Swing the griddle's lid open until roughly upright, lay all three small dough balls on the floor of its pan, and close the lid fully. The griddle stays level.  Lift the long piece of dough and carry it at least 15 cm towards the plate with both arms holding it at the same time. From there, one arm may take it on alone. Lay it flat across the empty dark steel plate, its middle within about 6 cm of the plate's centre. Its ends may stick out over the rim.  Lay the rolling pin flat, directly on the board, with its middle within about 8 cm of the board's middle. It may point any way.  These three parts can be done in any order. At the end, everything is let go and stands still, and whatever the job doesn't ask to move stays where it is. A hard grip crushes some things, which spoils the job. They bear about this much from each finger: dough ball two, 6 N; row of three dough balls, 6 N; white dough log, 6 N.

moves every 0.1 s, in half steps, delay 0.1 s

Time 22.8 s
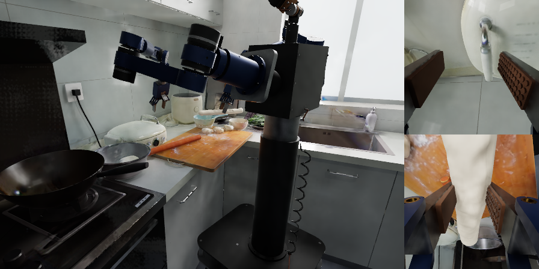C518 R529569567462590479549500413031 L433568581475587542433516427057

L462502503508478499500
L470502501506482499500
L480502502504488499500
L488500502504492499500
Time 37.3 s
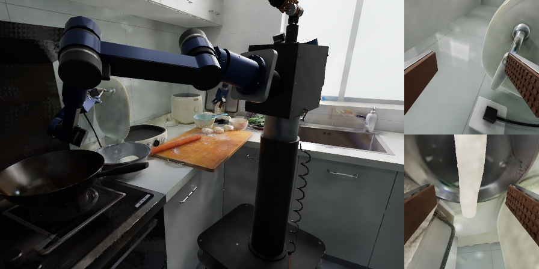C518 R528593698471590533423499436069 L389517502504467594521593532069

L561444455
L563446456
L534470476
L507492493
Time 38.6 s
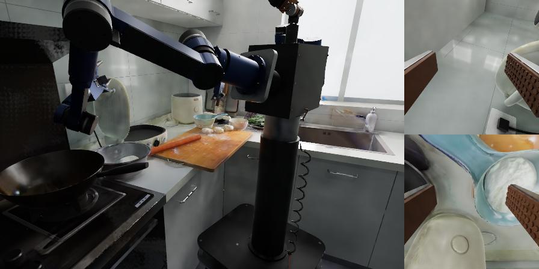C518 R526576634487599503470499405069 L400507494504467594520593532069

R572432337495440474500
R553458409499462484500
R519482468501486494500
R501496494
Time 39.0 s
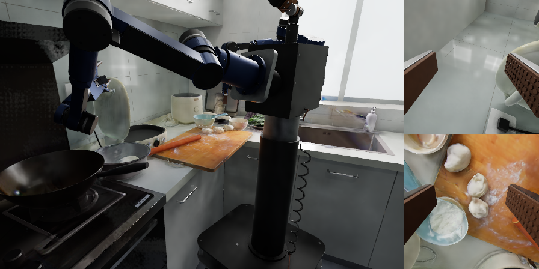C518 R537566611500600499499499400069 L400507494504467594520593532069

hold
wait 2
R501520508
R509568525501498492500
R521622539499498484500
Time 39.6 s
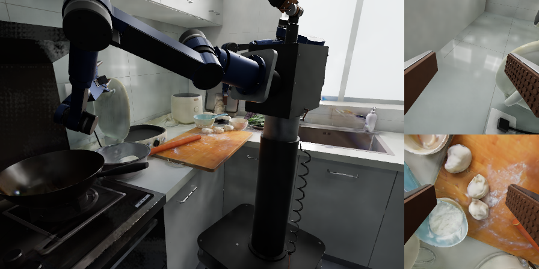C518 R538572614503600500499500400069 L400507494504467594520593532069

R535652538499498482500
R544644531499496484500
R536600518500496488500
R517542505499500494500
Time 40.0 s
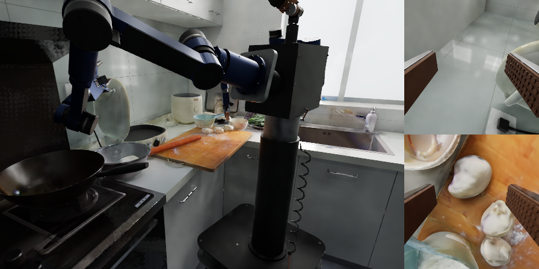C518 R545600621514599500502500400069 L400507494504467594520593532069

R502508500
hold
hold
hold
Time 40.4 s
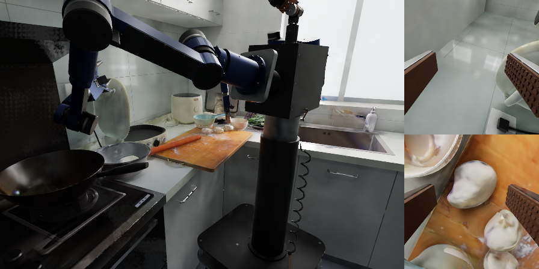C518 R545601621514599499501499400069 L400507494504467594520593532069

R502512500
R502520500500496500500
R502522500
R502520500
R502518500
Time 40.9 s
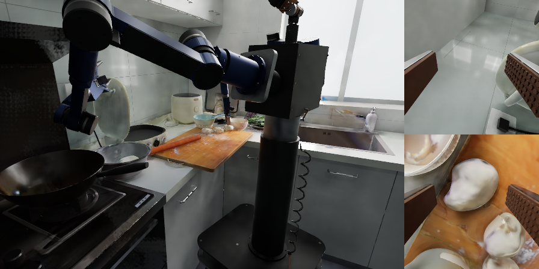C518 R545605621514599500503499400069 L400507494504467594520593532069

R502516500500498500500
R502514500
R500510500
R500510500
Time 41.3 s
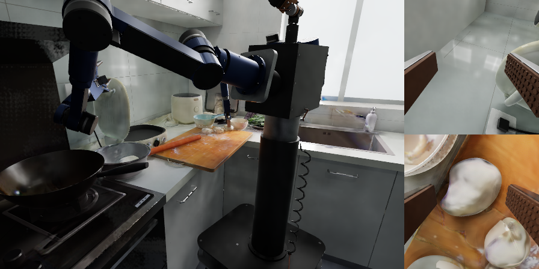C518 R545607621514599500504499400069 L400507494504467594520593532069

R502512500500498500500
R502510500
R500508500
R500508500
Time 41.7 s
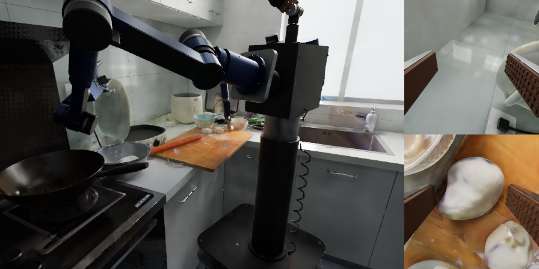C518 R546609621514599500505499400069 L400507494504467594520593532069

R500508500500498500500
R500506500
R502506500
R500506500
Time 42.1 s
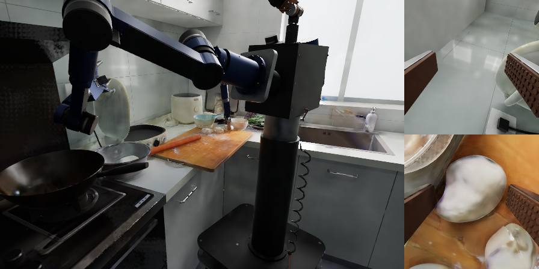C518 R546611621514599500505499400069 L400507494504467594520593532069

R500506500
R500504500
R500504500
R500506500
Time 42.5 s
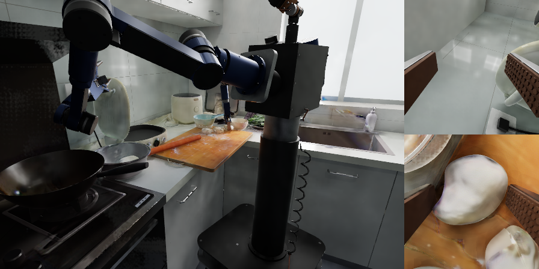C518 R546612621514599500505499400069 L400507494504467594520593532069

R500506500500498500500
R502504500
R502504500
R500506500
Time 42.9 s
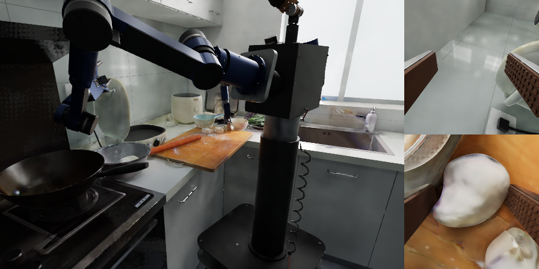C518 R546613621514599500506499400069 L400507494504467594520593532069

R500506500
hold
hold
hold
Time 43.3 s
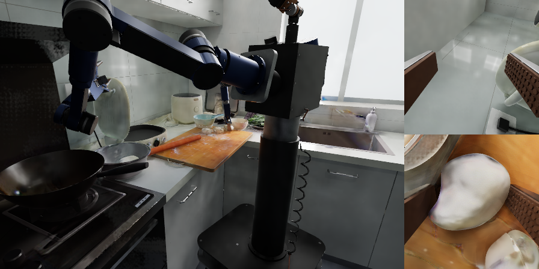C518 R546614621514599500506499400069 L400507494504467594520593532069

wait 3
R500500500500498500491
R500500500500498500491
R500500500500500500493
hold
hold
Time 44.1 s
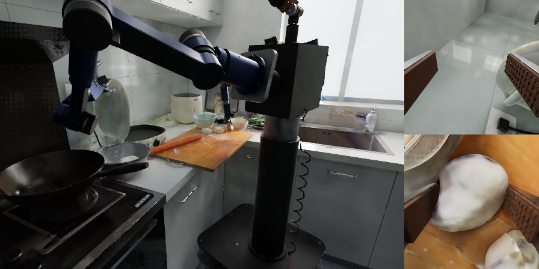C518 R546614621514599500507499400061 L400507494504467594520593532069

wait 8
R500500500500500500504
hold
hold
hold
hold
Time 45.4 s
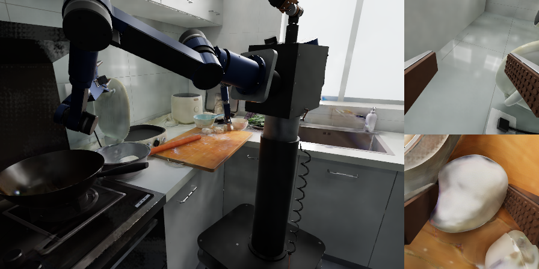C518 R546614621514599500507499400064 L400507494504467594520593532069

hold
R500500500500500500494
R500500500500500500494
R500500500500500500495
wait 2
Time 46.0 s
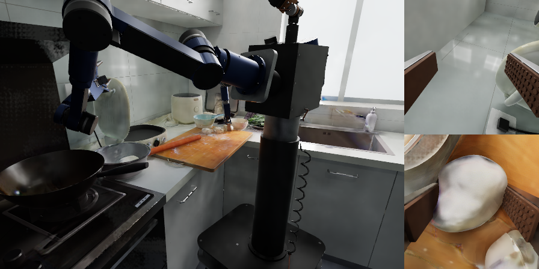C518 R546614621514599500507499400059 L400507494504467594520593532069

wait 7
R500500500500500500504
hold
hold
hold
hold
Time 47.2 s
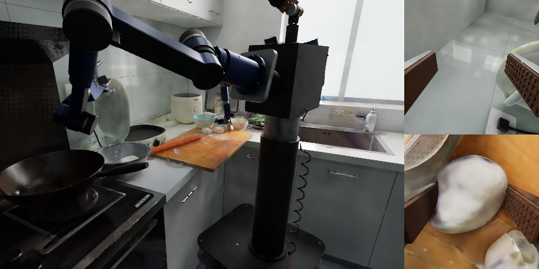C518 R546614621514599500507499400062 L400507494504467594520593532069

hold
R500500500500500500494
R500500500500500500494
R500500500500500500495
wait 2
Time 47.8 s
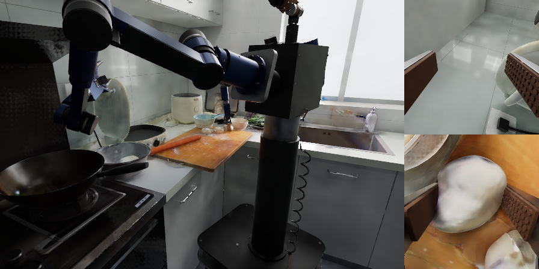C518 R546614621514599500507499400058 L400507494504467594520593532069

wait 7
R500500500500500500504
hold
hold
hold
hold
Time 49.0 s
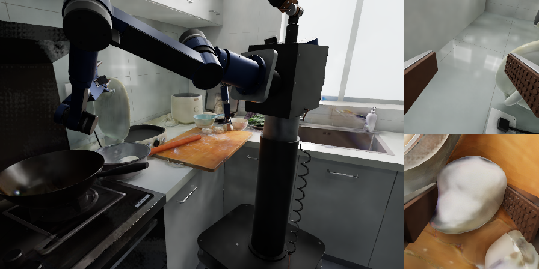C518 R546614621514599500507499400061 L400507494504467594520593532069

hold
R500500500500500500494
R500500500500500500494
R500500500500500500495
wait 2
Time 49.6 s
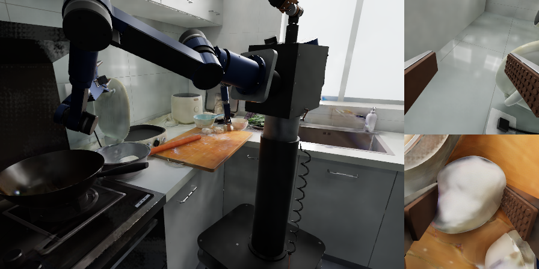C518 R546614621514599500507499400057 L400507494504467594520593532069

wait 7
R500472500
R500446500
R496424503
R498414502
R498450502
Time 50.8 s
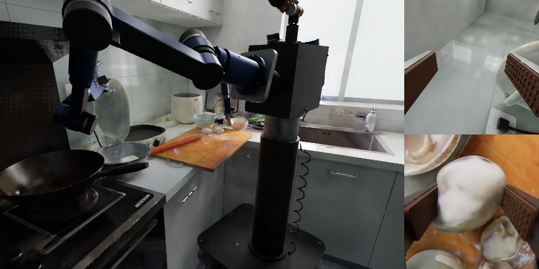C518 R546600620514599500507499400057 L400507494504467594520593532069

R498486502
hold
hold
R485502472498486500500
R455506396497448505500
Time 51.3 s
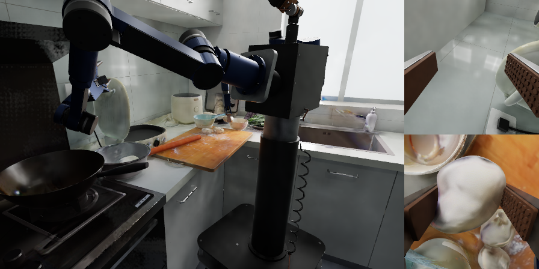C518 R545598619514599500511499401057 L400507494504467594520593532069

R433508307494408511500
R441508247490382514500
R473506233490378512500
R504504272494398509500
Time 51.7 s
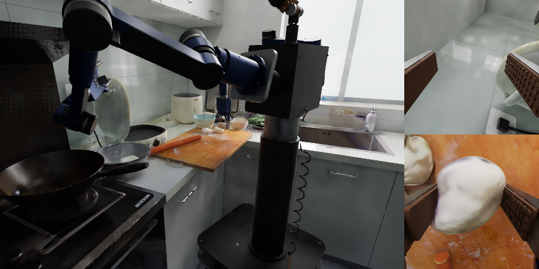C518 R534599571504600501579498439057 L400507494504467594520593532069

R514504349497432507500
R510502441498474502500
R502500489
hold
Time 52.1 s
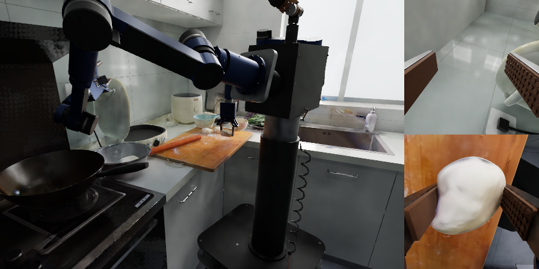C518 R536600552501600501594499465057 L400507494504467594520593532069

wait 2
R500512500
R500524500
R502528500
R502528500
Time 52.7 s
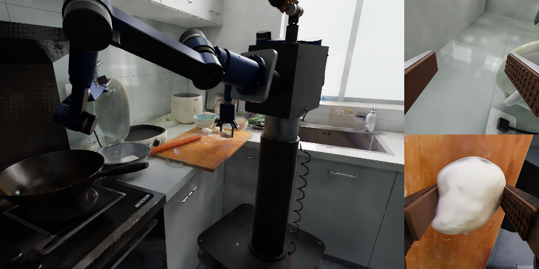C518 R535604552501600501594499465057 L400507494504467594520593532069

R502524498
R502524498
R500528500
R500530500
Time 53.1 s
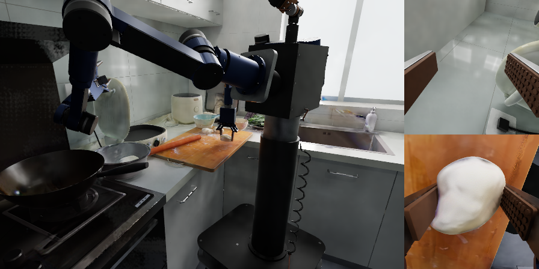C518 R535609552501600501594499465057 L400507494504467594520593532069

R502528500
R502524500
R500512500500500500515
R500502498500500500515
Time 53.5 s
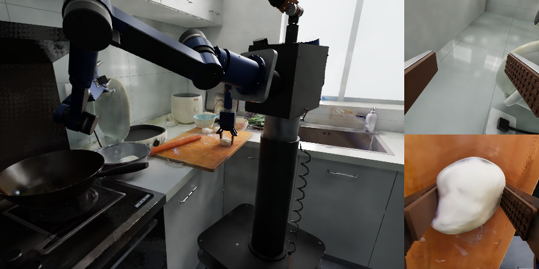C518 R535613552501600501594499465060 L400507494504467594520593532069

R500500498500500500512
hold
hold
hold
